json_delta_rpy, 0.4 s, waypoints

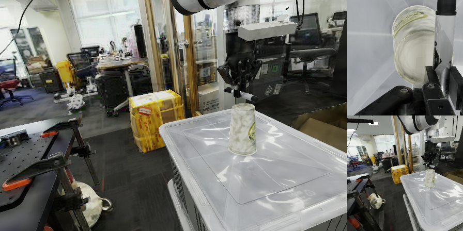R 683 -25 191, 0 -1 -100, -100 -1 0, 16. Camera 345 -469 361, 26 89 -38, 94 -32 -12

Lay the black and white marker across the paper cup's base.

{"arm": {"position": {"x": 5.3, "y": -0.6, "z": -0.4}, "rotation": {"roll": 0.4, "pitch": 0.2, "yaw": 0.2}, "grip": 0.05}}
